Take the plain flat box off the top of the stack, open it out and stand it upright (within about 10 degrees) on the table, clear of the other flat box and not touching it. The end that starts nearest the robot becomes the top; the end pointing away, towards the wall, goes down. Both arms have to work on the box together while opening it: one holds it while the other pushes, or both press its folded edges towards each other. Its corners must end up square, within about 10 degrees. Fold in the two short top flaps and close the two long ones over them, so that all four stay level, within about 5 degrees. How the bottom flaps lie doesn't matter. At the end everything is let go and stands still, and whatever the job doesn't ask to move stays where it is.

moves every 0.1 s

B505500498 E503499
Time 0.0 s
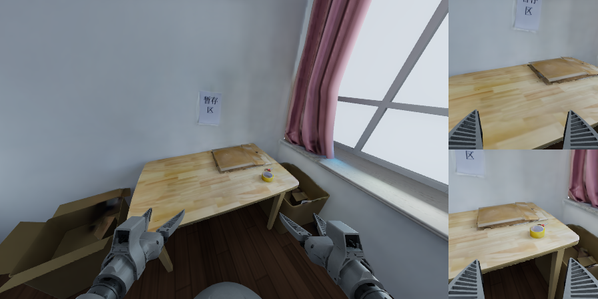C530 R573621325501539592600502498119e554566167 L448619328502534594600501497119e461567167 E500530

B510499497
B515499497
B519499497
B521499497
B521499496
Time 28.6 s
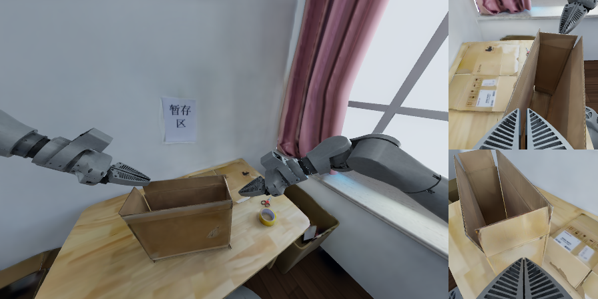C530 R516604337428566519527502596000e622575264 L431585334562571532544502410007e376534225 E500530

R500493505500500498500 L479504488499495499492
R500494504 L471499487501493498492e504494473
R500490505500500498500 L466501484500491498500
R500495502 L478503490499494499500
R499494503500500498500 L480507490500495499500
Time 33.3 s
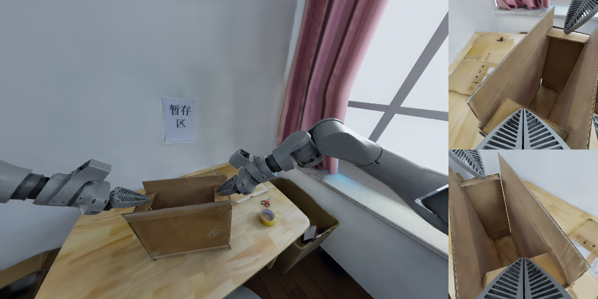C530 R492603338432570520529501596000e613567288 L428603329559569542558501418000e379518213 E500530

R501500504 L503505499
R500503501 L502505498
R500503501e507489498 L502505498
R499504499e508488498 L502506499
R501498505 L502506499
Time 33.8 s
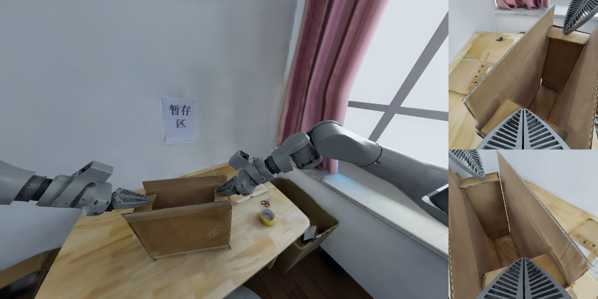C530 R492605338432570520529501596000e615565288 L428605329559569542558501418000e379518213 E500530

R500500502 L501504498
L501504498
L501503498
Re503495499 L500503498
Re503495499 L500502498
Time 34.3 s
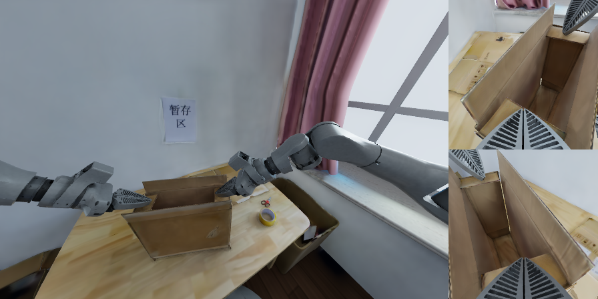C530 R492605338432570520529501596000e615564288 L429605329559569542557501418000e379518213 E500530

R501497502 L501502498
L501502499
hold
hold
hold
hold
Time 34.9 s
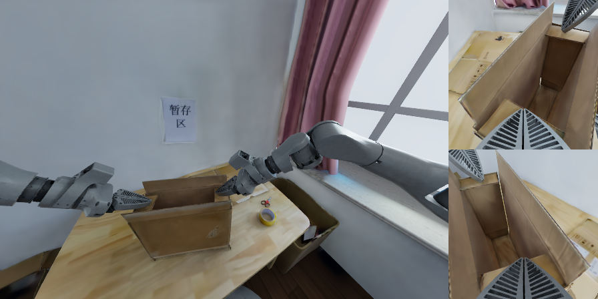C530 R492605338432570521529500596000e616563288 L429606329559569542557501418000e379518213 E500530

hold
R499492500 L500492500500501500500
R499485500 L501484500
R498470502500502500500 L503469500
R497458502 L506458499500502499500
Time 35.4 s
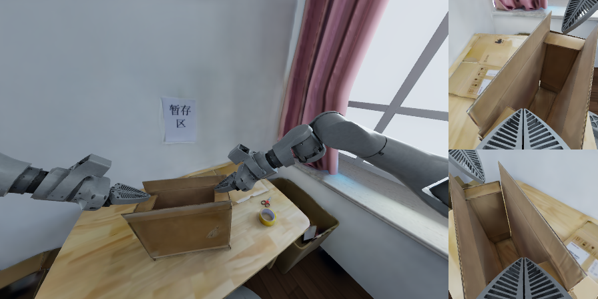C530 R491597337431570520530502595000e614560292 L429597329559569541556501417000e380517212 E500530

R490457511e487471528 L513459491
R483461519502501499500e483468531 L519463484
R478470525 L524476477
R475481526 L525487475
R475489523 L524490477
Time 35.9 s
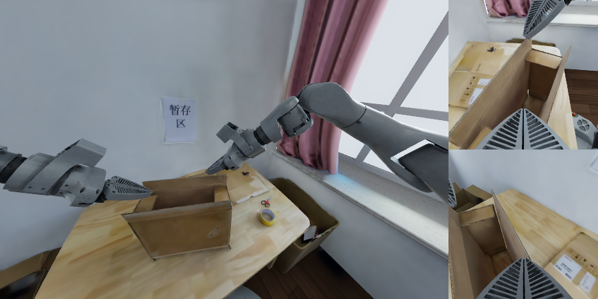C530 R481583347432570522532501595000e604550305 L440584320561569540555500416000e383516204 E500530

R474494523e480482518 L524494477
R473498523e481481516 L525498476
R472490528 L526498476
R470499523 L527504479
R469508518 L527510481
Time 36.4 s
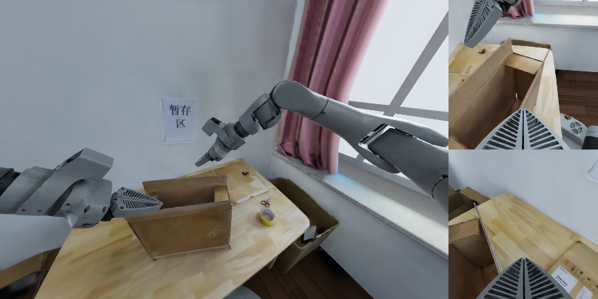C530 R468584359432570522532501595000e593545313 L454585309560569540555501416000e387518194 E500530

R474508513e482494509 L522509484
R478514506e488498505 L519516491
R479518505 L519526496
R486517502 L514519499
R491519492 L510515506
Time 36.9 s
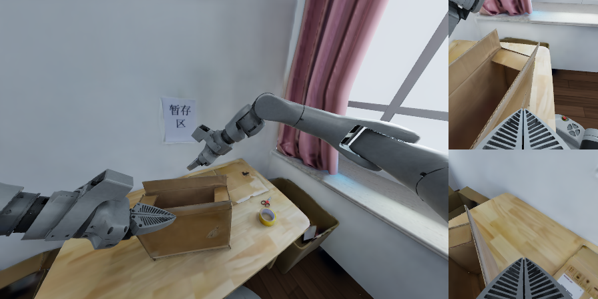C530 R459591361432570522532500595000e587547315 L462594306560569540555500417000e387520194 E500530

R492522487 L509519514
R496517476 L505511521
R500508471 L500502525
R503501471 L498498527
R505500470 L498497527
